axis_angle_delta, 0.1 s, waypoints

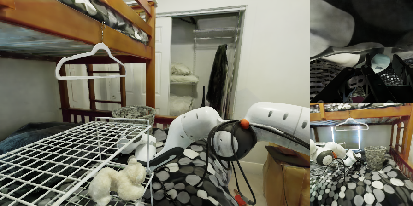R 862 336 125, 71 7 -70, -1 100 9, 39. Camera 57 539 628, 84 -50 -21, -51 -86 1

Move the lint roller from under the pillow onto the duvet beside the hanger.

position: 0.2 -0.3 0.1; rotation: -0.25 0.10 0.96 1.1; gripper: 3.9
